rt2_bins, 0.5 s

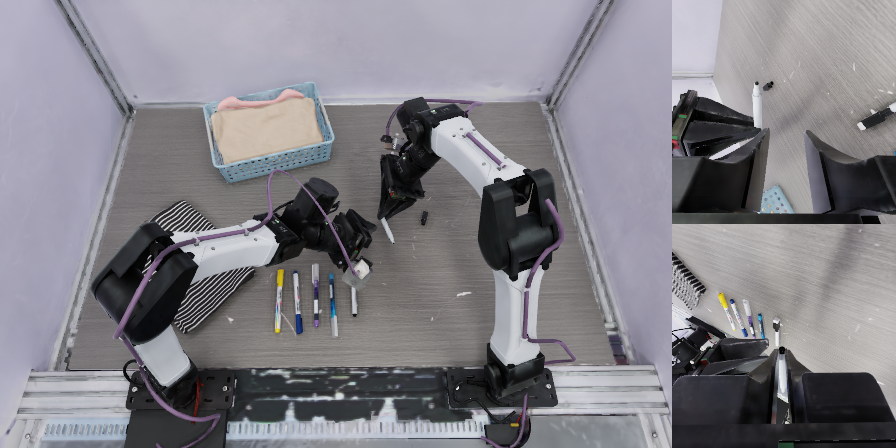R 338 -95 115, -8 48 -88, 9 -87 -48, 8. L 286 -58 105, 9 -81 -58, -49 47 -73, 40. Camera -159 -9 949, 49 1 -87, 0 -100 -2

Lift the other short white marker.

0 128 129 130 129 127 128 255 129 121 126 127 121 124 136
